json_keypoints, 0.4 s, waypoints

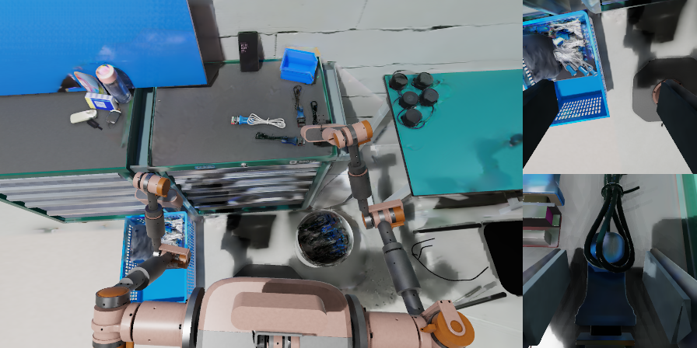R 657 -148 902, 60 7 -80, 12 -99 0, 46. L 376 405 740, -1 -3 -100, -5 -100 3, 62. Camera 73 31 1863, 38 2 -93, 4 -100 0
{"right": {"points": [585.7, -156.4, 998.2, 653.5, -115.4, 902.2, 661.3, -181.2, 902.4]}, "left": {"points": [376.4, 408.8, 860.4, 373.7, 364.5, 741.7, 377.6, 446.1, 739.3]}}

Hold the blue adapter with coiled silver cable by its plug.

{"right": {"points": [560.0, -160.9, 1052.7, 637.0, -118.0, 964.9, 645.3, -183.3, 964.9]}, "left": {"points": [383.0, 404.4, 960.8, 367.5, 359.0, 843.7, 401.9, 431.4, 838.6]}}
